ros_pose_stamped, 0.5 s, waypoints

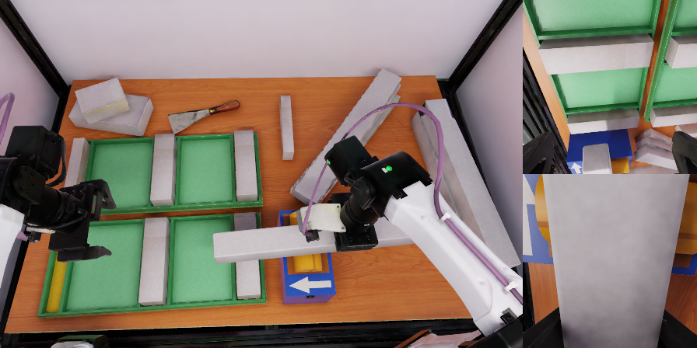R 232 -167 165, -2 9 -100, 99 11 -1, 49. L 217 264 231, 10 -28 -96, 99 5 9, 80. Camera -6 1 870, 47 -2 -88, 0 -100 2
right_pose: {position: {x: 0.2323, y: -0.1670, z: 0.1654}, orientation: {x: -0.666, y: -0.744, z: -0.029, w: 0.038}}
right_gripper: {position: 0.0486}
left_pose: {position: {x: 0.2169, y: 0.2640, z: 0.2310}, orientation: {x: 0.686, y: 0.713, z: -0.065, w: 0.134}}
left_gripper: {position: 0.0795}

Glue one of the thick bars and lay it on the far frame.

right_pose: {position: {x: 0.2361, y: -0.0979, z: 0.1587}, orientation: {x: -0.691, y: -0.722, z: -0.023, w: 0.028}}
right_gripper: {position: 0.0428}
